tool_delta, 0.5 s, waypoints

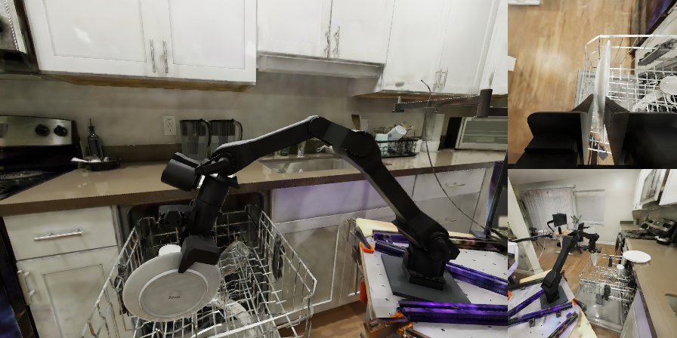R -147 290 364, -39 89 -24, -39 8 92, 8. Camera 247, 0 23 97, 100 0 0

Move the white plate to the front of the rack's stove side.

R515500523500501500492
